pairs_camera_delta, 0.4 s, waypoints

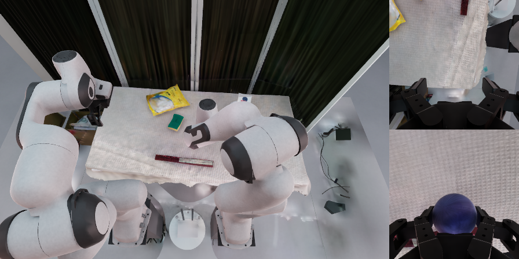R 46 57 1202, -2 49 87, 97 23 -11, 58. L -391 -59 960, -1 49 87, -1 87 -49, 85. Camera 1165, 1 -49 -87

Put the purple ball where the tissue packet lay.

R: position x=-157 y=-28 z=+13 rotation rx=-0.2 ry=+0.1 rz=+0.0 grip=-40 | L: position x=+0 y=+0 z=+0
